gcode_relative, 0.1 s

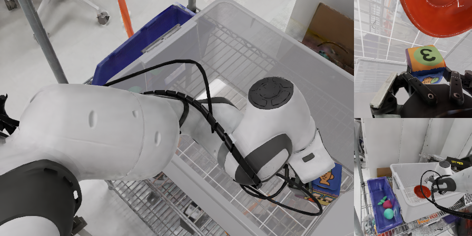R 807 -167 76, 31 -36 -88, 90 41 15, 70. Camera 381 -173 829, 35 37 -86, 73 -69 0

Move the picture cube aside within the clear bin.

G91 G1 X0.4 Y0.2 Z0.3 A0.0 B0.0 C0.0 S30.8
